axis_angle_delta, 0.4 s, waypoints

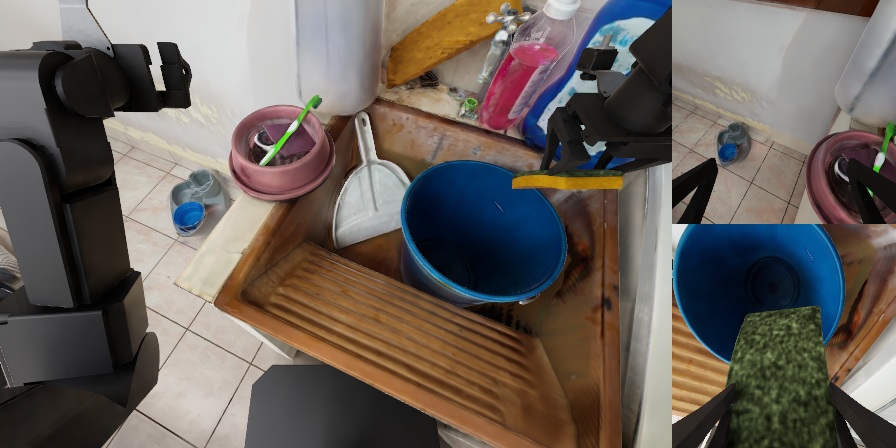R 461 -278 447, 0 -1 -100, 0 -100 1, 65. L 583 272 500, 88 0 -48, 0 -100 -1, 100. Base. Camera 216 24 742, 49 0 -87, 0 -100 0

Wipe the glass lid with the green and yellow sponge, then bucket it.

right position: 1.2 1.7 1.8; rotation: -0.11 0.75 0.65 4.6; gripper: 3.8
left position: 0.0 0.0 0.0; gripper: 9.9
base: 0.0 0.0 0.1
